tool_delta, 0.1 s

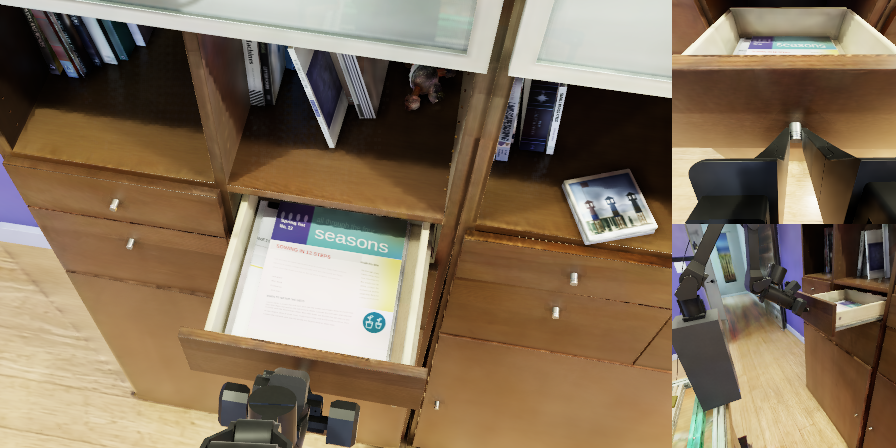R -53 1129 420, 14 55 83, 99 0 -17, 9. Camera 1059, 0 85 52, 100 0 0

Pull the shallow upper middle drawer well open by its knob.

R500501497499500500491
